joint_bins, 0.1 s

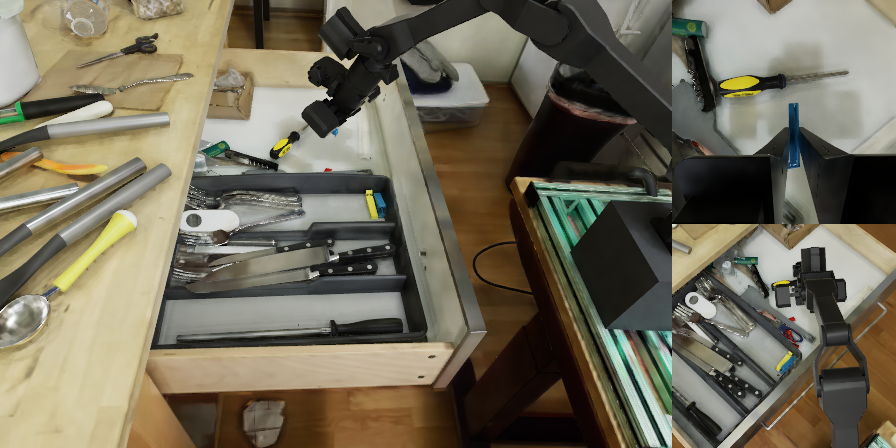R joints -38 157 119 -23 0 -2, 477 -375 -114, 37 -29 -88, -60 -80 1, 6. Camera 495 364 408, -5 -66 -75, -100 0 7

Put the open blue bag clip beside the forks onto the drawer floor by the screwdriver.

127 139 137 129 128 125 0
